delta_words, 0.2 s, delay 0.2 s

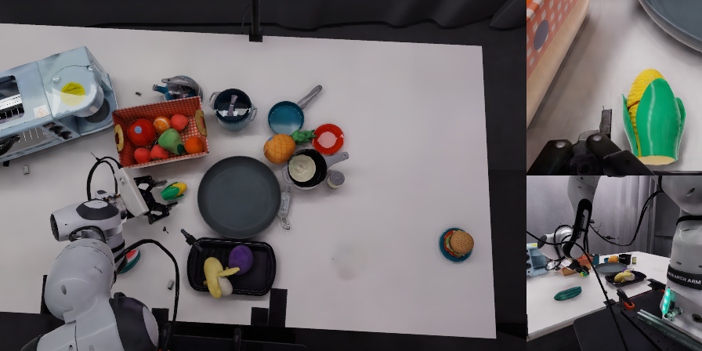R -283 1286 196, 66 67 35, 48 -1 -88, 70. Camera 1317, 0 98 19, 100 0 0

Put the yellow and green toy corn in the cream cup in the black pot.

R right 2 down 9 away 3 tipnear 1 tipleft 2 close 40
